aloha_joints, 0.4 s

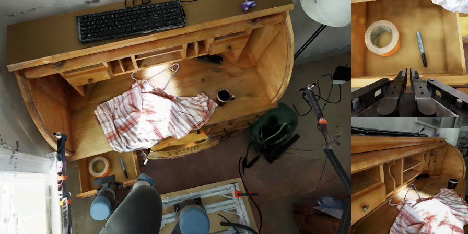R joints -137 -67 145 -187 -102 45, 250 351 181, 36 7 -93, -5 -99 -9, 7. Camera 153 36 1260, 32 -9 -94, -26 -96 0
[-2.390, -1.161, 2.523, -3.255, -1.772, 0.787, 0.08]

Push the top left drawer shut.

[-2.348, -1.181, 2.541, -3.206, -1.738, 0.786, 0.00]
